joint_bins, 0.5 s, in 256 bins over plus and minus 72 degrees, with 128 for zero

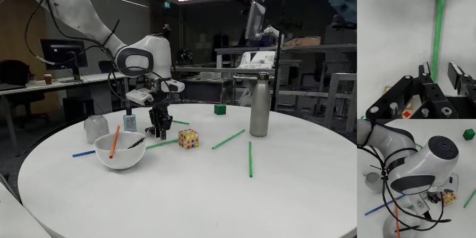R joints 42 45 -46 -112 49 136 -15, 606 -25 38, 0 1 -100, 31 95 1, 33. Camera 54 -564 326, 74 61 -28, 63 -78 -2

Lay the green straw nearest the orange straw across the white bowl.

127 130 130 127 130 130 127 97
